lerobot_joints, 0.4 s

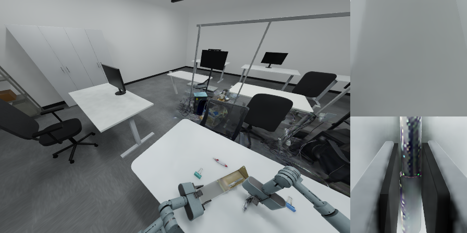R joints 130 -39 -115 -104 53 96 -107, 372 -464 16, 0 0 -100, 73 68 0, 11. L joints -100 -103 150 -89 2 38 19, 395 -189 25, 29 -78 -55, -94 -35 0, 75. Base. Camera 212 1 797, 79 0 -62, 0 -100 0
{"right_j1.pos": 130.0, "right_j2.pos": -38.8, "right_j3.pos": -114.7, "right_j4.pos": -103.9, "right_j5.pos": 53.2, "right_j6.pos": 95.8, "right_j7.pos": -106.8, "right_grip.pos": 13, "left_j1.pos": -99.7, "left_j2.pos": -102.7, "left_j3.pos": 149.6, "left_j4.pos": -88.9, "left_j5.pos": 1.8, "left_j6.pos": 37.7, "left_j7.pos": 19.2, "left_grip.pos": 85, "forward.pos": 0.0, "left.pos": 0.0, "turn_left.pos": 0.0}

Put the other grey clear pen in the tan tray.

{"right_j1.pos": 130.9, "right_j2.pos": -37.9, "right_j3.pos": -113.1, "right_j4.pos": -106.4, "right_j5.pos": 55.1, "right_j6.pos": 99.1, "right_j7.pos": -105.9, "right_grip.pos": 6, "left_j1.pos": -99.7, "left_j2.pos": -102.7, "left_j3.pos": 149.6, "left_j4.pos": -88.9, "left_j5.pos": 1.8, "left_j6.pos": 37.7, "left_j7.pos": 19.2, "left_grip.pos": 38, "forward.pos": 0.0, "left.pos": 0.0, "turn_left.pos": 0.0}
